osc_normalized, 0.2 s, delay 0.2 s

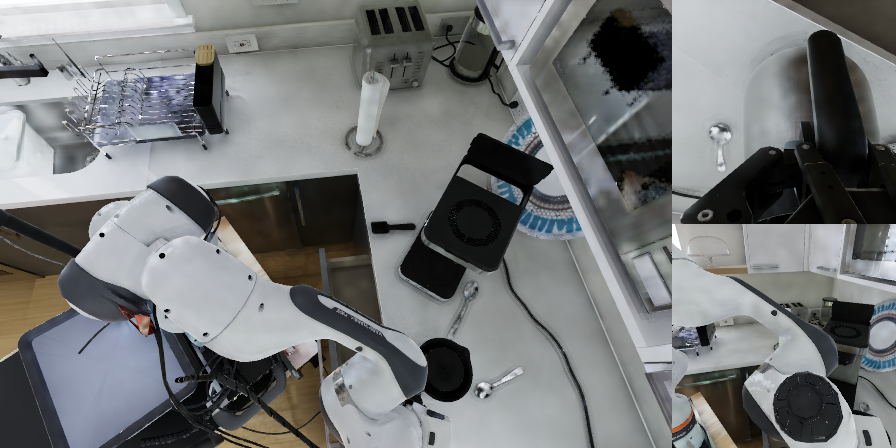R 263 -507 164, 43 -1 -90, 9 100 3, 28. Camera 149 -369 1008, 24 32 -92, 79 -61 0

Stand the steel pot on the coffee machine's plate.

[0.061, 0.159, -0.020, 0.005, -0.008, 0.173, 1.00]
